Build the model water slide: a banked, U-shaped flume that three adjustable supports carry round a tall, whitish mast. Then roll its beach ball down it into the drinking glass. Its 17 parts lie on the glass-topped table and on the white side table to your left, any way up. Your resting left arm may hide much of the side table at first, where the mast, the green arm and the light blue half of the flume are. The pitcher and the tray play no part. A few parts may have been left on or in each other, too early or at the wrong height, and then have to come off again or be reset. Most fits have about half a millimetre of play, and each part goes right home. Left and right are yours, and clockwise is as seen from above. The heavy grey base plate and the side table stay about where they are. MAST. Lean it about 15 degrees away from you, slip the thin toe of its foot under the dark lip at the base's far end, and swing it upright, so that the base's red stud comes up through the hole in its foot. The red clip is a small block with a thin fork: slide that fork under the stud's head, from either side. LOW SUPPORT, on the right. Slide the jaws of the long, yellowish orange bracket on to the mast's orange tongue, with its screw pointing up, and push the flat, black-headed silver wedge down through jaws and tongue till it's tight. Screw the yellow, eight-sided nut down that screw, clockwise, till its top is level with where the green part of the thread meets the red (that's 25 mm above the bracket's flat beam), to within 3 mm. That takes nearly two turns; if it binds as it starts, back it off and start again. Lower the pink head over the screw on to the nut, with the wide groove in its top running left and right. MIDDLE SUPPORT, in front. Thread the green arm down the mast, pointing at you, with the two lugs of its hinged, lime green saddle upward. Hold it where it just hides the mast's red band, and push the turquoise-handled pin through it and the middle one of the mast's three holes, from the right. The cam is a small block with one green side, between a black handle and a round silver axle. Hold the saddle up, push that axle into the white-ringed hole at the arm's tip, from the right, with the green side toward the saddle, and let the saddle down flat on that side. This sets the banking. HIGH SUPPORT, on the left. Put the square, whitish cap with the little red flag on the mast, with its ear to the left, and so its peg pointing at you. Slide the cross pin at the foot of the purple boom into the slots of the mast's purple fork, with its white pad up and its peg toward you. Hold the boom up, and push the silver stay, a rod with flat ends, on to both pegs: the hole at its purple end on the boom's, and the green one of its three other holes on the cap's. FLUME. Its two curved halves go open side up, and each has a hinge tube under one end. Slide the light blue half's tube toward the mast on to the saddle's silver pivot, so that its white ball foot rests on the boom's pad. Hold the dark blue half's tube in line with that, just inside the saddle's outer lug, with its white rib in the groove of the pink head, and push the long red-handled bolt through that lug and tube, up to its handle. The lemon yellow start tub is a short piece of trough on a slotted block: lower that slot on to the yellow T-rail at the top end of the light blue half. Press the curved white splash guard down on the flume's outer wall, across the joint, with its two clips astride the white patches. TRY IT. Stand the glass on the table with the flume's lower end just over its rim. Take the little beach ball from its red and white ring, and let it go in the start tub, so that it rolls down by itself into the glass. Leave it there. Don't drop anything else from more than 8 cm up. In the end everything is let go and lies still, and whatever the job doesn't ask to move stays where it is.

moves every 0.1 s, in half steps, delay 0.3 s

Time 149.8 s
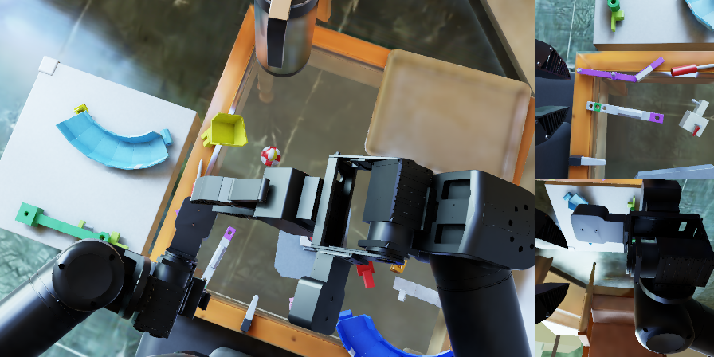C578 R477667282416551516451414517036e560654206 L463738255494600502593507465029e402650218

R569366548474528585500e471508457
R592390552476528580500e474506459
R604418550476526571500e476504463
R606444544479524560500e478502466
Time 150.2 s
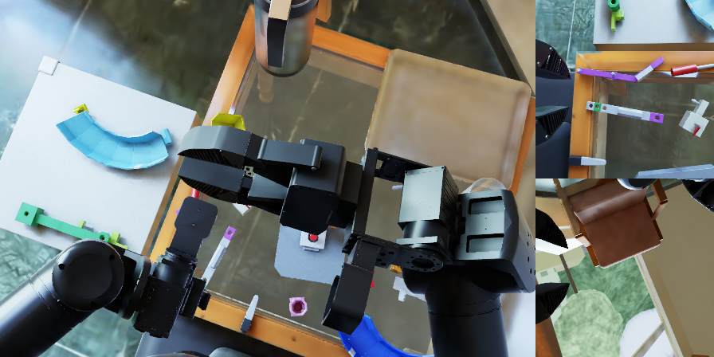C578 R479631288405489528521409537036e554656198 L463738255494600502593507465029e402650218

R594466535484522547500e483500471
R574484525486516534500e486500478
R543492514492508520500e491500487
R515498503497504508500e495500496
